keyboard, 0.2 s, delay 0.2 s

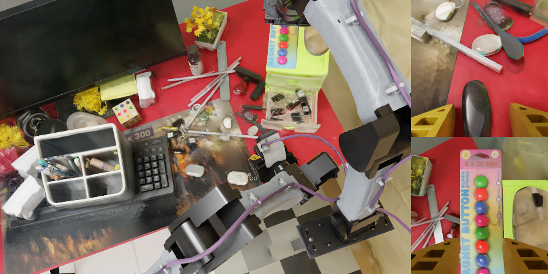R 109 575 490, 8 85 52, 99 1 -16, 32. L 62 856 273, -34 63 70, 90 0 43, 42. Camera 865, -10 93 36, 99 11 0

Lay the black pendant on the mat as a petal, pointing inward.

L> x42
